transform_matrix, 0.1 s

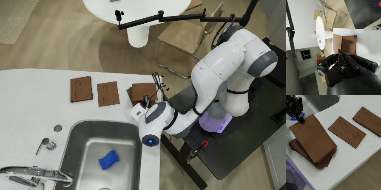R 330 -247 119, -48 -71 -51, 27 44 -86, 6. Camera 681 196 1039, -33 -44 -84, -81 59 1
matrix: -0.837 0.266 -0.479 0.330 0.547 0.438 -0.713 -0.247 0.020 -0.858 -0.512 0.119; gripper: 0.006

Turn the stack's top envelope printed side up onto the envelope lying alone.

matrix: -0.852 0.266 -0.452 0.332 0.524 0.421 -0.740 -0.252 -0.006 -0.867 -0.498 0.099; gripper: 0.000
